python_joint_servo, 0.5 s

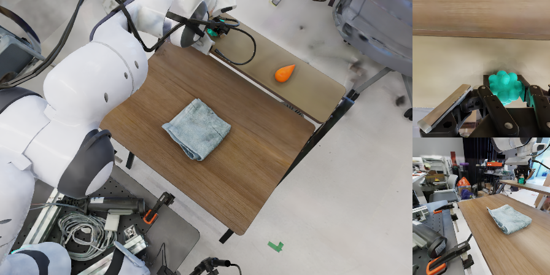R joints 1 59 9 -61 -14 139 7, 856 100 142, 33 2 -94, -9 100 -1, 42. Camera 381 -259 948, 22 18 -96, 64 -77 0
arm.servo_j([0.019, 1.033, 0.160, -1.060, -0.236, 2.427, 0.126])
arm.gripper.move(0.042)

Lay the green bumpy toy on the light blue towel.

arm.servo_j([-0.045, 0.870, 0.209, -1.258, -0.230, 2.443, 0.051])
arm.gripper.move(0.002)
